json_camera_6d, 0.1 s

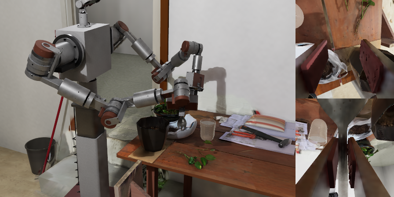R 181 72 1783, 12 47 88, -99 -5 16, 9. L 254 15 1941, -12 99 0, -54 -6 -84, 34. Camera 940, 0 -94 -34
{"right": {"position": [0.181, 0.072, 1.783], "rotation": [-0.118, 0.882, -0.455, -0.986, -0.050, 0.158], "gripper": 0.009}, "left": {"position": [0.254, 0.015, 1.941], "rotation": [0.834, 0.100, -0.542, -0.539, -0.060, -0.840], "gripper": 0.034}}

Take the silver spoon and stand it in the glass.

{"right": {"position": [0.182, 0.073, 1.781], "rotation": [-0.119, 0.881, -0.458, -0.986, -0.051, 0.159], "gripper": 0.000}, "left": {"position": [0.236, -0.008, 1.924], "rotation": [0.888, 0.063, -0.456, -0.440, -0.172, -0.881], "gripper": 0.035}}
